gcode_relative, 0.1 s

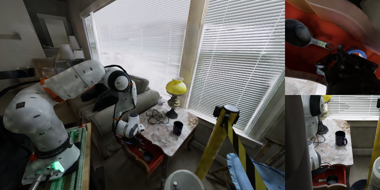R 432 134 -77, 0 0 -100, -72 69 0, 13. Camera 254 -460 744, 35 82 -45, 92 -39 0

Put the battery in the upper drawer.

G91 G1 X0.2 Y0.0 Z-1.9 A0.0 B0.0 C0.0 S0.4
